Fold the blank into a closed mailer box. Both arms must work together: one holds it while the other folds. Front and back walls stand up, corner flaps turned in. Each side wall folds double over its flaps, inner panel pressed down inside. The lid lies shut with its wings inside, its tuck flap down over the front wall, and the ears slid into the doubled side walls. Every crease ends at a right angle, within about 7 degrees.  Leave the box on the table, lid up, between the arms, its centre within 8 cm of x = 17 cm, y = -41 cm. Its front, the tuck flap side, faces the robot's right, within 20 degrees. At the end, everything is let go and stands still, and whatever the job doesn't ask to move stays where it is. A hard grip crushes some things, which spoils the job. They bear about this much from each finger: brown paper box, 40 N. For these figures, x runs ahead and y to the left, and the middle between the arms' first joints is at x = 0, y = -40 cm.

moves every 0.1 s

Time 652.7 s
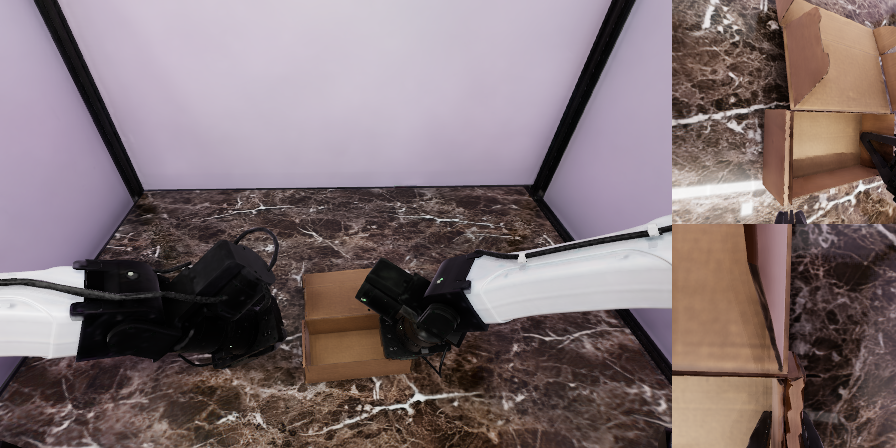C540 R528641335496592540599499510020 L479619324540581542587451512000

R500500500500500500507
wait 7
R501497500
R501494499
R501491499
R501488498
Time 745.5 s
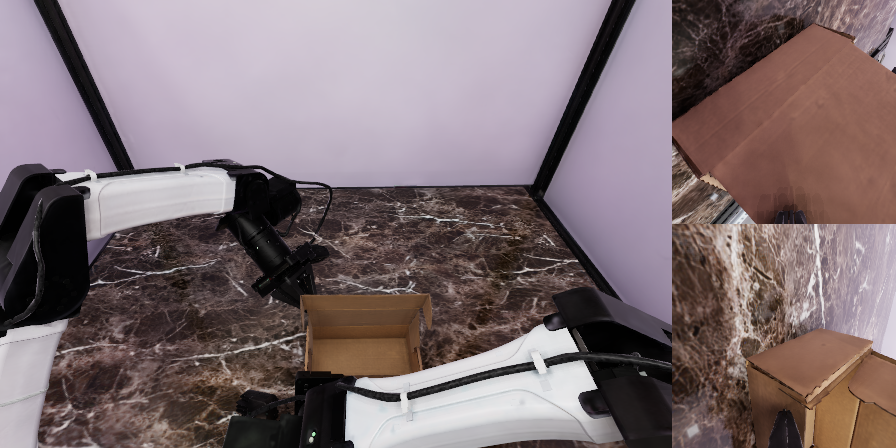C540 R492635313493565575503425566000 L492617332561561450568427493000

L503492493504487499500
L503493497505489499500
L503496500505491499500
L501499500505493500500
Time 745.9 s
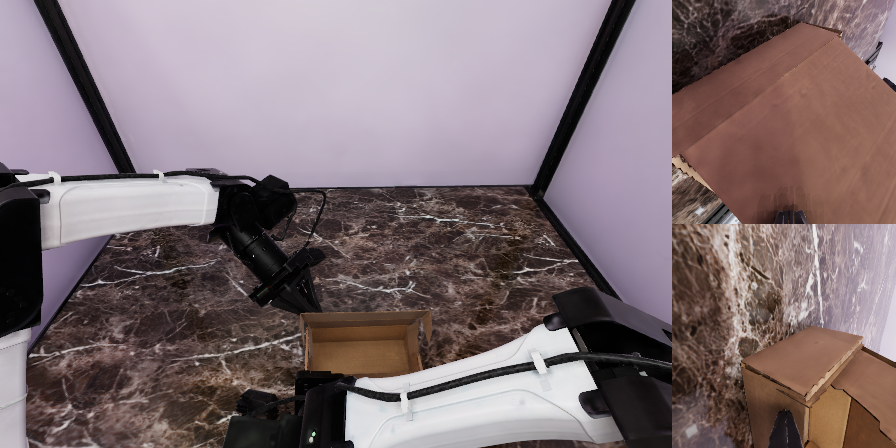C540 R492635313493565576503424565000 L493616329566561456567426497000

L499501499505495501500
L499500498505496502500
L498500498506496503500
L497500500506496503500
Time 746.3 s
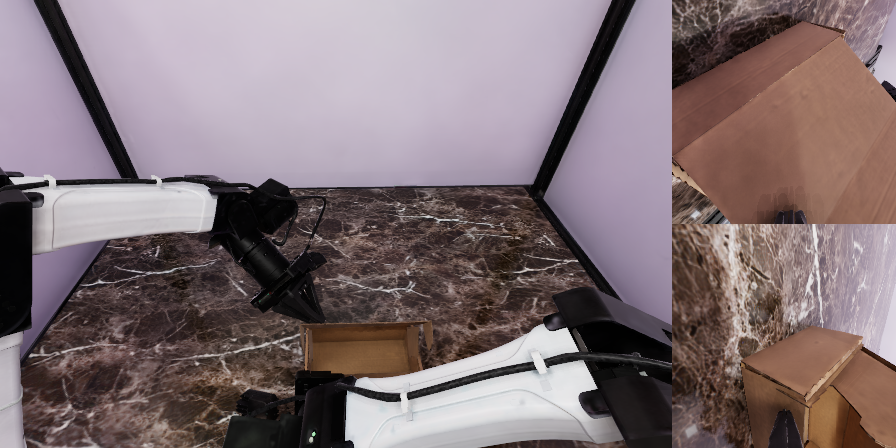C540 R492635313493565576503424565000 L493617328566561457567426498000

L496499501506496502500
L496498503506497502500
L495498504505497502500
L495498504505497502500
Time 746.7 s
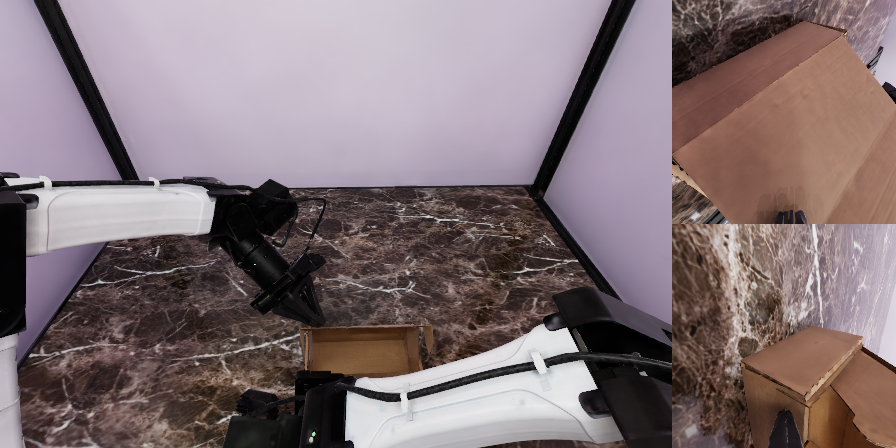C540 R492635313493565576503424565000 L493617328566562458568427498000

L495498503505497502500
L496498503504498501500
L497499503503498501500
L499501503
